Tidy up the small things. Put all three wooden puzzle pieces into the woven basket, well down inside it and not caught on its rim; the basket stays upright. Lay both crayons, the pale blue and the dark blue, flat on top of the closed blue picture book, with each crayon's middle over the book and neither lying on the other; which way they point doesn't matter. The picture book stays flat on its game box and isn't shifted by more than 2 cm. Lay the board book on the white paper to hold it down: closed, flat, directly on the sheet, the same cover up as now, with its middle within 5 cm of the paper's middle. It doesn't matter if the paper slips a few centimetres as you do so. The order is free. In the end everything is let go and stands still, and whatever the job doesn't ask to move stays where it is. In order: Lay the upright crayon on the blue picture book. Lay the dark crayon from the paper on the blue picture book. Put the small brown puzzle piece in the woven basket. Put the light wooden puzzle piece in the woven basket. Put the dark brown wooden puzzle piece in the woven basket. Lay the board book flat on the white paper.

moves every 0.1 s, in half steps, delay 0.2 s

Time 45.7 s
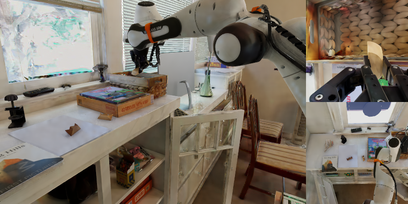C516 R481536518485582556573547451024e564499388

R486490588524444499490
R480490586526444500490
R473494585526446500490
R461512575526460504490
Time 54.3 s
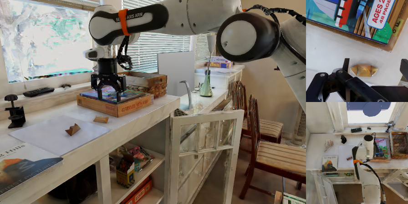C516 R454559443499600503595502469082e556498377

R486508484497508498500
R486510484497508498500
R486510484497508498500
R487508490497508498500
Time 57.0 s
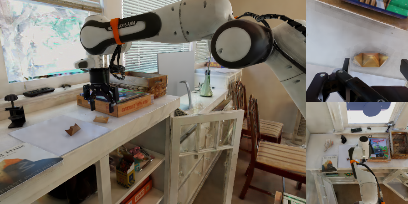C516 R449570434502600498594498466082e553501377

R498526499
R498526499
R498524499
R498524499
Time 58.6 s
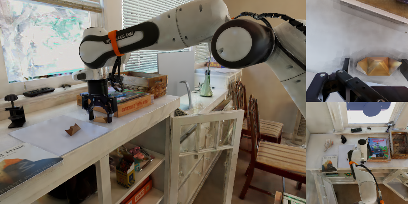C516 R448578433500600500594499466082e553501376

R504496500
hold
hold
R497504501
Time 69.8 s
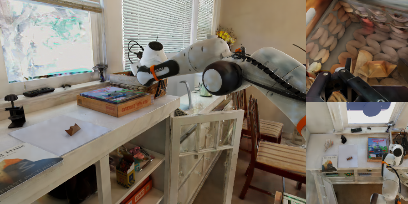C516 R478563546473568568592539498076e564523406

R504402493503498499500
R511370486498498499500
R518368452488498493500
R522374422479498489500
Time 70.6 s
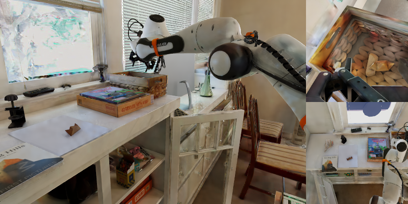C516 R478533533474572564593537496076e567508399

R507522405482500491500
R508520404482502491500
R509518395482502491500
R510514408484502492500
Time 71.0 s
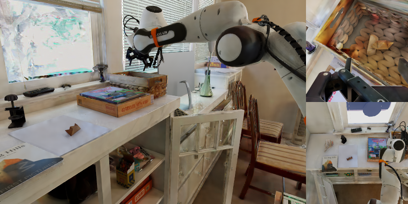C516 R476534523475577559594534496076e568500393

R507512405484504492500
R505516404484504492500
R499518398481504493500
R501516416485504493500
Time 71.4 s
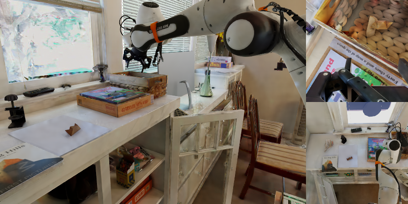C516 R474535508477582552595531494076e570493386

R498516416485504493495
R495518417485504493495
R490522409484504492500
R493518425487504494500
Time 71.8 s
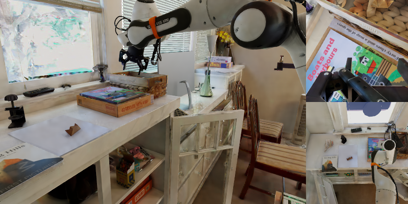C516 R471537497478585548596529493071e570489381

R489518423487504494500
R487520422485504493500
R482522416485504491500
R485518429488504493500
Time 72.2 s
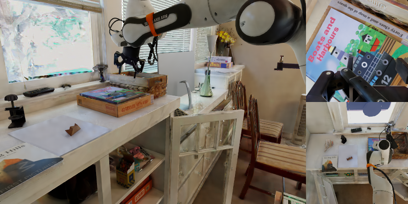C516 R466540483480589541596525491071e570488378

R482518430488504493492
R480520429487504494492
R477522422485504493494
R482518435487504494500
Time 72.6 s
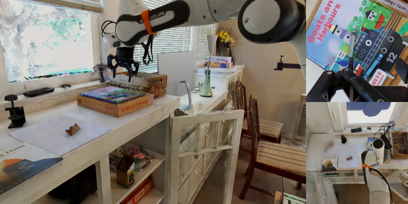C516 R461543472482592536597522491063e569487375

R479518431487504494500
R476518429487504494500
R471520421485504493500
R475518435487504494500
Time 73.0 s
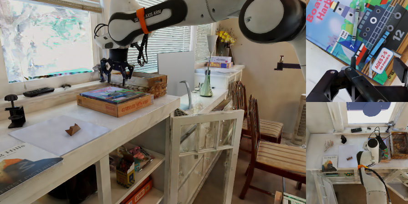C516 R458545462485594532598520490063e567487373

R471518433487504494492
R468518433484504495492
R461522426483504494494
R462518439486504496500
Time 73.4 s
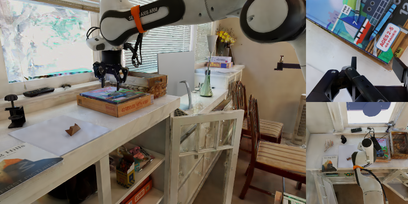C516 R454548449488596526598515489055e565487371

R456520438483504497500
R453522436483504497500
R448524428480504497500
R452520440483504497500
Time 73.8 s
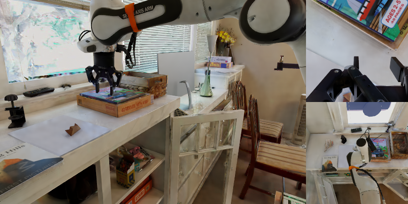C516 R450550440490597522599512489055e563488370

R452520437483504497493
R450522433483504497493
R446524424480504497495
R452520437483504497500
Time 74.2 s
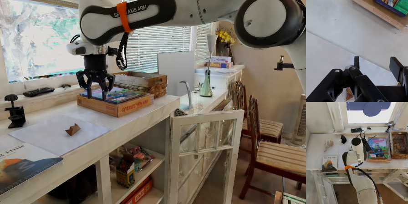C516 R444553428493598516599509488048e559491369

R454520438483504497500
R456518442483504497500
R457518445483504497500
R459516449485504498500
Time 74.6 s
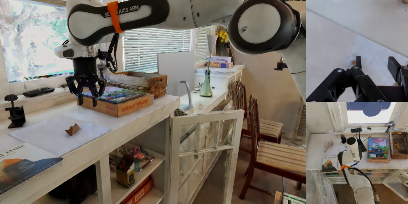C516 R440556419495599511599507488048e556494368

R463514458487504499500
R469512471488504500500
R473510476488504500500
R478508479488504500500
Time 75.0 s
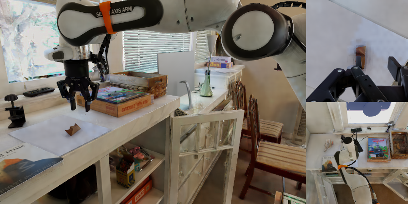C516 R436558412496600508599505488048e552497368

R478508479489502498500
R479508477489502498500
R477508476491502499500
R476508478490504501500
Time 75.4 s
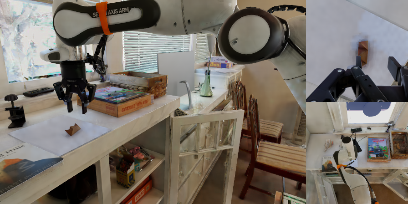C516 R434558409497600506599504488048e551499368

R479508480490504501500
R482506487491504499500
R486504492491504499500
R487504494493504500500
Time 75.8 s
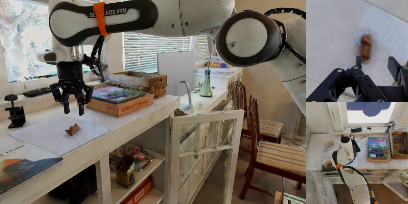C516 R433559407497600504599503488048e549500367

R487504494493504500500
R490504494493504500500
R488502497
R490498501
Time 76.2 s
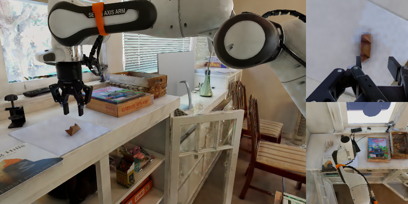C516 R433560406498600502599502487048e548502368

R492492502
R496490502
R499492502
R502496501
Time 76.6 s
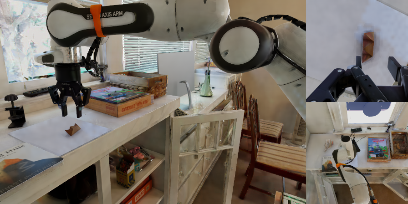C516 R431560406497600501599503486048e547504368

hold
hold
hold
hold
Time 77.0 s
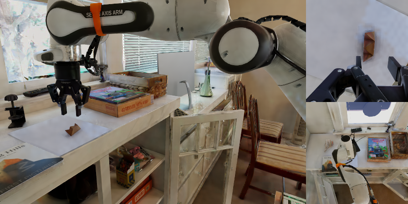C516 R431559406497600501599503486048e547504368

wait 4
R500520504499500497500
R496538510499502494500
R494552513
R493556512
R488548511499502497500
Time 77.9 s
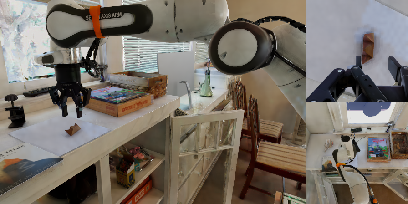C516 R432563407499600501599501485048e546505369

R486532510
R485522509
R483516508
R481514507501500506500
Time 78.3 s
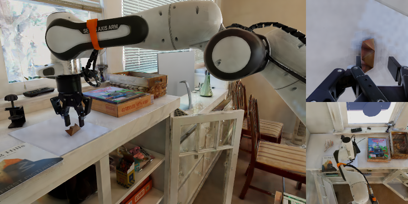C516 R433571407503600499599497485048e544508369

R483516508501500506500
R484516507501500506500
R486516508501500506494
R487518506501500506494
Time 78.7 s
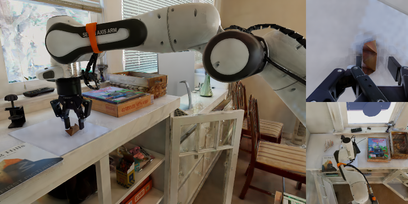C516 R432573407503600499599497485048e544509370

R489512507501500506495
R490508505
R491504506
R491502506
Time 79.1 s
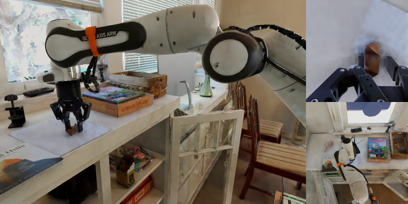C516 R431575407502600499599497485042e544509370

R491500506
R491500506
R495500504
hold
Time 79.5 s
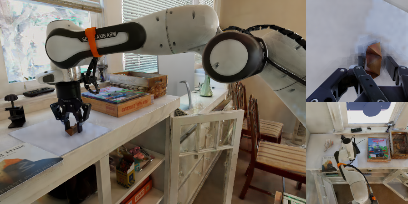C516 R431575408501600500599499485042e544509370

hold
R503496499
R504496498
R502494497
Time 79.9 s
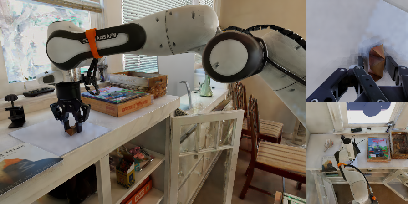C516 R430576409500600500599500484042e544509370

R502496497
R502498497
hold
hold
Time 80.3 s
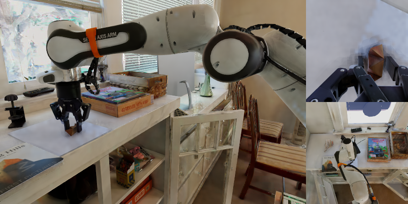C516 R430575408500600500599500484042e544508370

hold
hold
R499500502500500500460
R499500502500502500460
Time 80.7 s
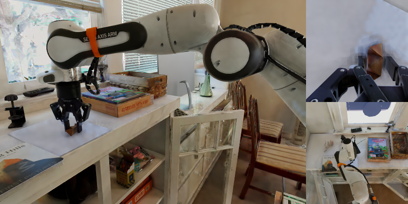C516 R431575408500600500599500485041e544508370

R499500502500502500461
R497500501500502500471
R497500501500500500478
R497500501500500500479
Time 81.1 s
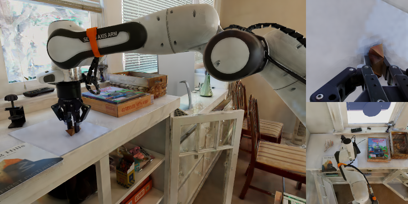C516 R431575408500600500599500484022e545508370

R500470500502500501479
R500440500502500504490
R514410527506500509490
R530390554510500511490
R545408575511500509490
R557436587513498506490
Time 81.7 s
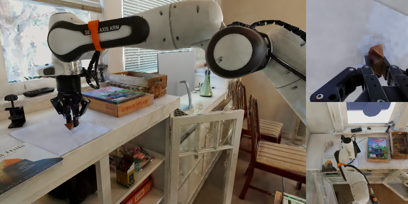C516 R430565411495600502598505483022e547505370

R559464591514496504490
R545486568512496503490
R545490568514494504490
R546488571515494502490
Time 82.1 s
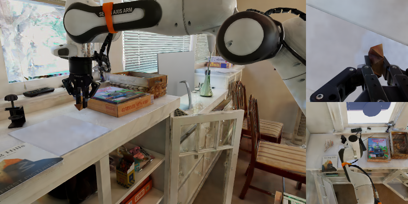C516 R437555423491599506598510481022e553498372

R552480579517494503490
R546482566515494502490
R548480570515494502490
R549480573515494502490
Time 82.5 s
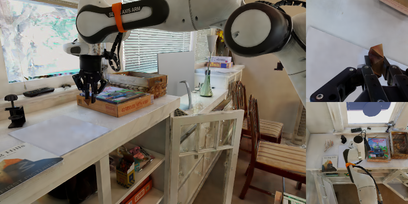C516 R441553433487599511597515481022e558494372

R552478584517494503490
R545482568515494502490
R546482571515494502490
R546480573515494502490
